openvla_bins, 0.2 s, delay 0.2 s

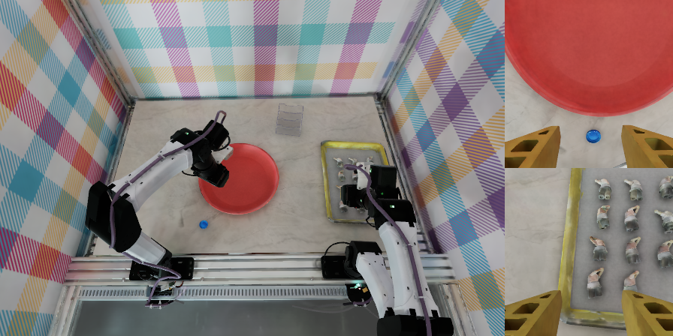R 320 75 868, -1 -10 99, 100 -3 1, 42. L -124 32 899, 10 38 92, 87 42 -27, 43. Camera 946, -2 -50 -86

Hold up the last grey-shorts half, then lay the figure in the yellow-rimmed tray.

128 128 128 128 128 129 117 128 128 128 128 128 128 120
